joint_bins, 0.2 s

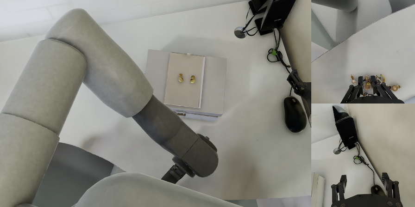R joints -7 20 0 -124 31 60 -11, 474 -234 226, 82 10 -57, 12 -99 -1, 72. L joints -80 3 128 -103 24 -2 -57, 208 -22 20, 1 1 -100, 41 91 1, 17. Camera 126 37 917, 23 8 -97, 32 -95 0

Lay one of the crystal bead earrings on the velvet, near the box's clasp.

128 128 128 128 128 128 128 255 136 132 124 130 134 126 124 55
